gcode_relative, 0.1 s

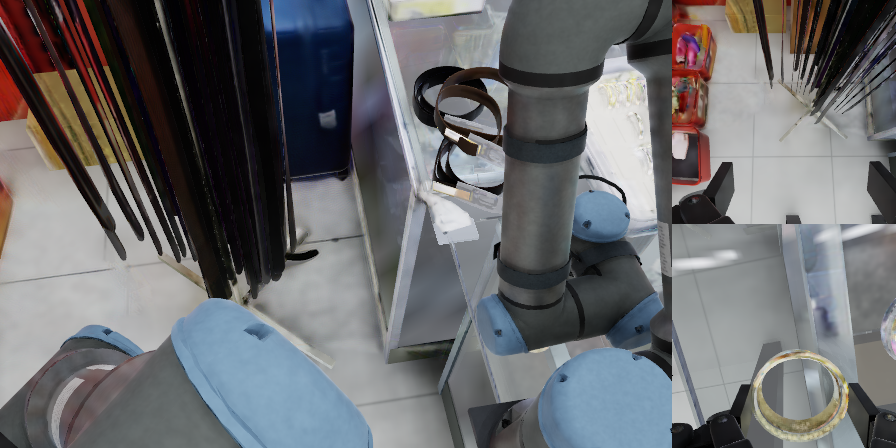R 253 -417 38, -1 0 -100, -17 -99 0, 65. L 377 370 608, 47 -2 -88, 0 -100 2, 88. Camera -152 -15 1032, 54 -9 -83, -16 -99 0

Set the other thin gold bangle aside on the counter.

T1 G91 G1 X19.8 Y-2.1 Z-1.2 A0.0 B0.0 C0.0 S55.7
